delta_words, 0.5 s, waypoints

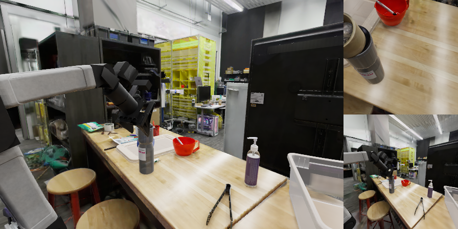R -119 190 602, 39 69 61, 85 -1 -53, 74. Camera 446, 0 20 98, 100 0 0

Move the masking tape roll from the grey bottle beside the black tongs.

R left 37 up 50 away 94 tipaway 3 ccw 15 tipright 7
